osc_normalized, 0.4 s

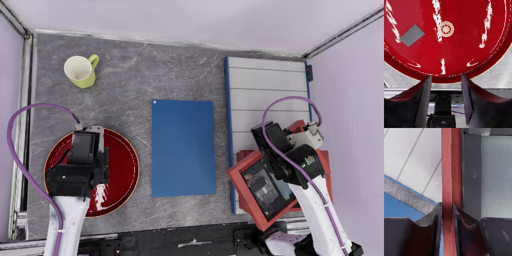R 348 -244 227, 35 -59 -73, -86 -52 1, 13. L 266 288 132, 13 2 -99, 1 -100 -1, 40. Camera 307 171 900, 13 -23 -96, -1 -97 23

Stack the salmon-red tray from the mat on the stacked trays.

[-0.049, -0.363, -0.012, 0.001, 0.000, -0.276, 1.00, 0.000, 0.000, 0.000, 0.000, 0.000, 0.000, 0.04]
